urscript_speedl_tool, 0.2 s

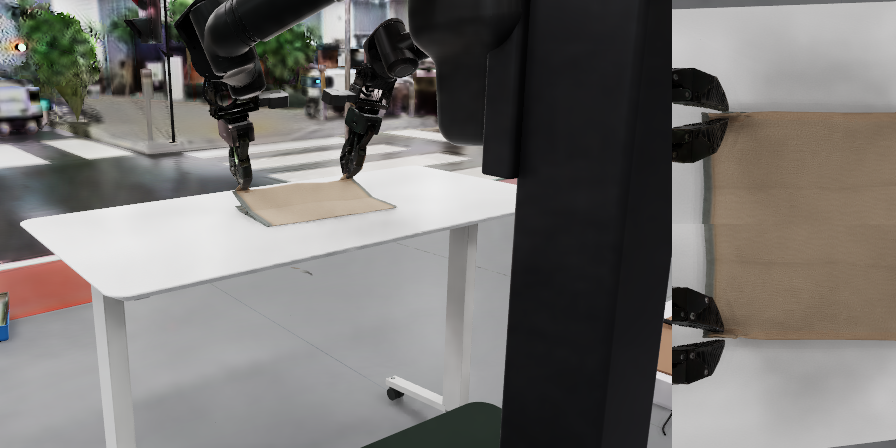R 31 320 1731, -27 96 12, -50 -24 83, 9. L -219 319 1581, 3 96 29, 51 24 -83, 9. Camera 378, 0 25 97, 100 0 0

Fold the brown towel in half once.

speedl(in_tool([0.002, 0.004, -0.002, 0.00, 0.00, 0.00]), a=5) # right
rq_move(255) # right
speedl(in_tool([0.000, -0.005, -0.010, 0.00, 0.00, 0.00]), a=5) # left
rq_move(255) # left
